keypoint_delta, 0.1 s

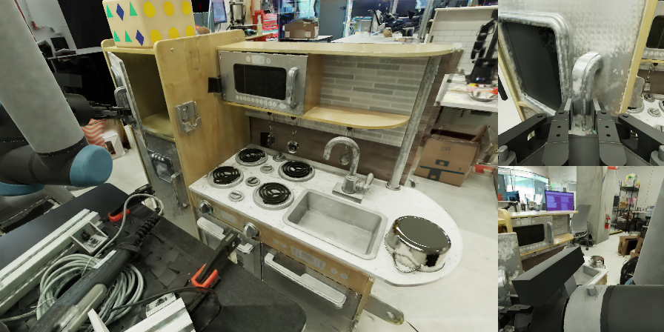R -364 214 643, 37 34 86, 92 0 -39, 22. Camera 514, -3 54 84, 100 5 0

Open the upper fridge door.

R493500494483500507511500496
